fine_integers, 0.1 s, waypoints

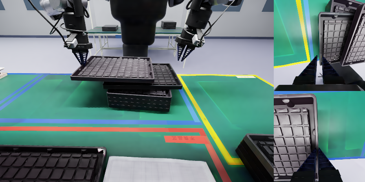R 261 -290 151, 15 1 -99, -3 -100 -2, 8. L 255 220 181, 0 -20 -98, 1 -98 20, 18. Camera 915 -4 406, -84 0 -54, -1 100 1
26113,-29031,15123,-31176,417,-2336,845,25463,22014,18110,29361,98,7,1788

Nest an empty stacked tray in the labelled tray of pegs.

25940,-25977,15022,-31168,383,-2326,0,25491,21997,18095,29367,88,-4,1717
